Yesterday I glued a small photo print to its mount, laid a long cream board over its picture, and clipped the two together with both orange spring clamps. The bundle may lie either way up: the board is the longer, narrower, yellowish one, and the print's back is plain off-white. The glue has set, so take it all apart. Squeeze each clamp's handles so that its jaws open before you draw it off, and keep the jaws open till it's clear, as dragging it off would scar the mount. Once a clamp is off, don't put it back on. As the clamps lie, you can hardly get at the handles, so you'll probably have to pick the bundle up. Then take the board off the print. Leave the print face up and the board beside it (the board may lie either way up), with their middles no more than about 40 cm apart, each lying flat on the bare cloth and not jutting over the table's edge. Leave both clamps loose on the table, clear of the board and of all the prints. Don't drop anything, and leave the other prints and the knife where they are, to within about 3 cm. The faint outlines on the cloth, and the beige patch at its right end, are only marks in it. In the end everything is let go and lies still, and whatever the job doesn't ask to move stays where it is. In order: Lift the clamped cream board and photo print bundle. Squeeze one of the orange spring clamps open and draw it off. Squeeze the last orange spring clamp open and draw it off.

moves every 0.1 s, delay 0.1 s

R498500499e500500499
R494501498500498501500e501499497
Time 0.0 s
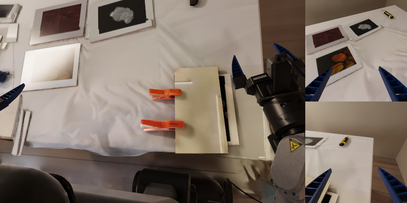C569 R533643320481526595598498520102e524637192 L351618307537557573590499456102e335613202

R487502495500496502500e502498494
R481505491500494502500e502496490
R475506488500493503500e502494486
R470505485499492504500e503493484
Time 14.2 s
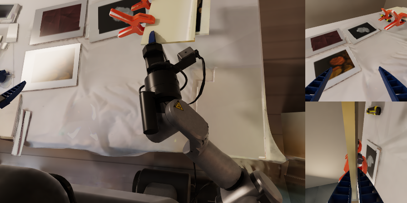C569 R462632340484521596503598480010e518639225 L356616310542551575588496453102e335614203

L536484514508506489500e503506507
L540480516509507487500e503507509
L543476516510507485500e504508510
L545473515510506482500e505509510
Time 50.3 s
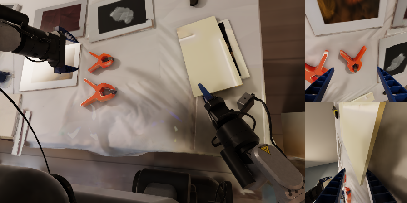C569 R494667303459536583516593467041e555614191 L384651341516596523505476597094e344587266

L491489495503499499500
L491489494504499499500
L491490493504500500500
L492490494503500500500
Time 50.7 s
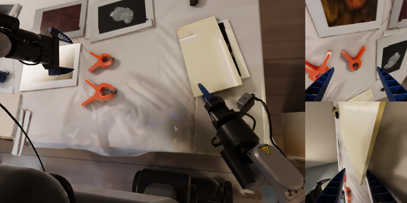C569 R494667303459536583516593467041e555614191 L380646338516595529505470595094e339584261

L492490495503500499500
L494492496
L494493496502500500500
L495493496502500500500
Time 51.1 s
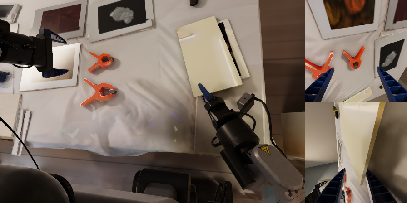C569 R494667303459536584516593468041e555614191 L378643336516593532505467594094e336582257

L494493496502499500500
L495494496502499500500
L495495497
L496495497502500499500
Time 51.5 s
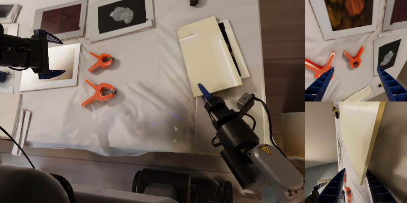C569 R494667303458536584516593468041e555614191 L376640335516593534504465594094e334580254

L496495497
L496496497
L497496498501500500500
L497496498
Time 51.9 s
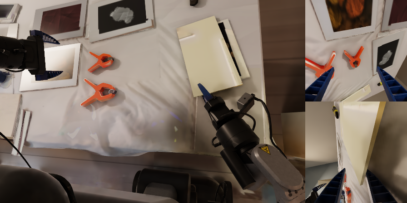C569 R494667303458536584516593468041e555614191 L375638334517592536504463593094e332578252

L497496498502500500500
L497496498
L497497498
L497496498501499500500
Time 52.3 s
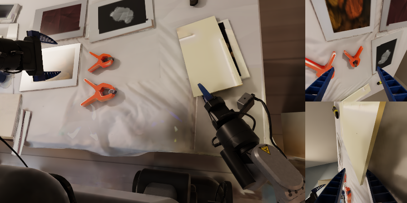C569 R494667303458536584516593468041e555614191 L374637333517591537504462592094e331576250

L497496498
L497496498501500500500
L497496498
L497497498501500500500
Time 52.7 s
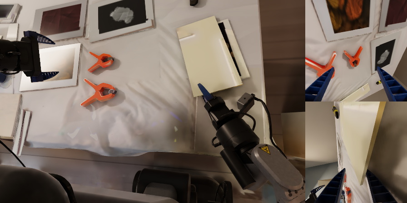C569 R494667303458536584516593468041e555614191 L373636332516591538504460592094e330575249

L498499499
hold
hold
hold
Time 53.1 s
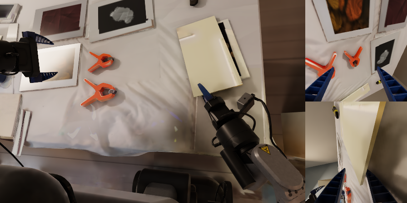C569 R494667303458536584516593468041e555614191 L372635332516591539504460591094e330574248

R500500500500500500460
R500500500500500500460
R500500500500500500472
R500500500500500500489
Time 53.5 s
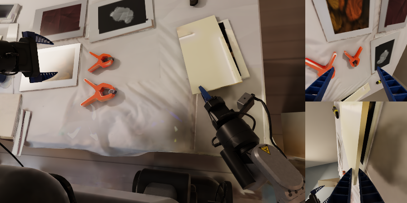C569 R494667303458536584516593468012e555614191 L372635332516591539504460591094e330574247

R500500500500500500489
R500500500500500500489
R501489497507500503490
R502478495514500506490
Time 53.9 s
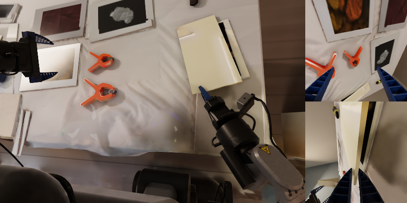C569 R493664303456531584515595473010e552615188 L372635332516591539504460591094e330574247

R502476494511502506491
R499474496506502503493
R480471494503498501494
R465472492501496500494
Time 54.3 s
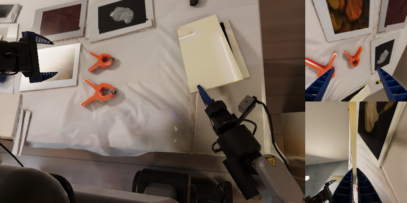C569 R491654301456520588509598483007e547618181 L372635332516591539504460591094e330574247

R456473489500495501494
R455473490501495501494
R472483494501497500494
R489493497
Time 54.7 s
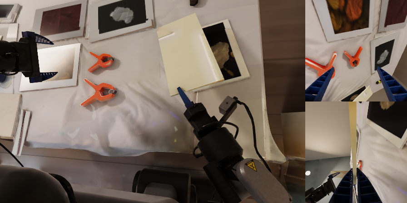C569 R477646297452519586509598483007e549616182 L372635332516591539504460591094e330574247

hold
hold
hold
R487512498500499500494e491509501
R454536490499496500494e468530501
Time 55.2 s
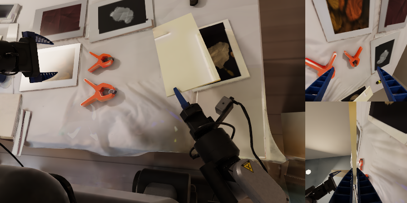C569 R474646296451519585511598484007e545619183 L372635332516591539504460591094e330574247

R417549481499492501494e448543503
R416535480499491503494e453535505
R454513489500495502494e477516504
R488502498
